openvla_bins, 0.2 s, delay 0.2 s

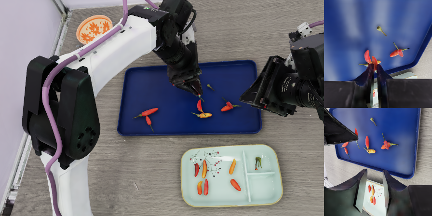R 194 -21 650, -35 -18 92, 87 31 38, 27. L 89 -49 747, 51 33 80, 86 -22 -46, 5. Camera 704, -20 -45 -87

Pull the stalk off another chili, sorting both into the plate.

120 129 132 128 128 129 81 130 130 127 128 137 124 11
